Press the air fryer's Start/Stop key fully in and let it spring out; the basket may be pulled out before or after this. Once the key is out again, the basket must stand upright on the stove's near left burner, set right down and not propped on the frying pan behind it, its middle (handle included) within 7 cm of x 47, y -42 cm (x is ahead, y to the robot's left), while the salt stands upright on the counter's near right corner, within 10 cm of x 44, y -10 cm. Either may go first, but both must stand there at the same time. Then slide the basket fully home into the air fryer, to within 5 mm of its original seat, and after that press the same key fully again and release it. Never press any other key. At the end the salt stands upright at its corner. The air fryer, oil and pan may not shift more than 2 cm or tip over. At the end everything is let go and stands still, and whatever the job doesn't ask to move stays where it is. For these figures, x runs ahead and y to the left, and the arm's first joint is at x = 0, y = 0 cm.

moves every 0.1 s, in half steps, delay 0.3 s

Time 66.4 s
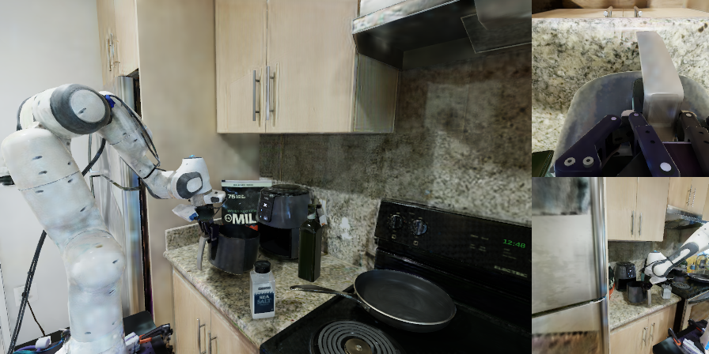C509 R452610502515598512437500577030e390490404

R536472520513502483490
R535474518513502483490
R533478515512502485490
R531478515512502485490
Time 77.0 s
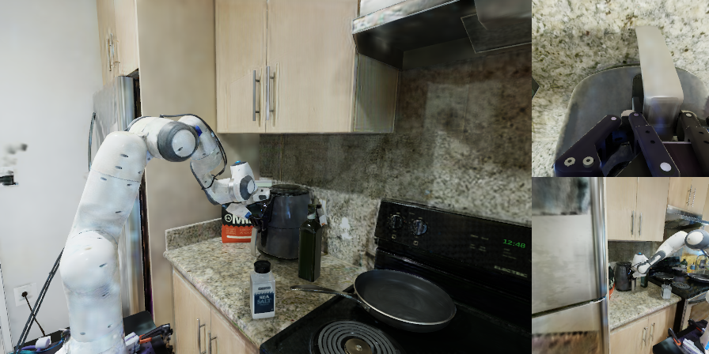C509 R502611541527593524438498578030e433503432

R499508502
R499508502
R500510500
R500510500
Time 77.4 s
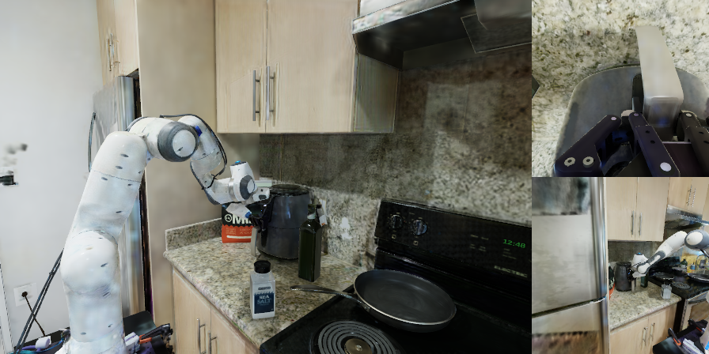C509 R501611542528593523438499578030e433503432

R500510500
R500510500
R500510500
R500510500499500502540
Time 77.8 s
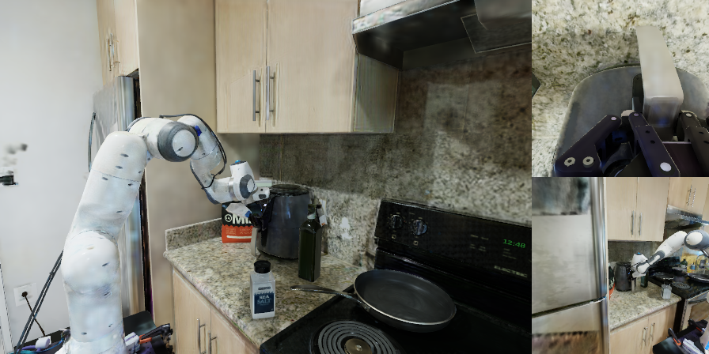C509 R502611542528593522437500578030e433503433

R500510500499500502540
R500510500499500502540
R500514500499500502540
R499518498499500504535
R497524495499500504526
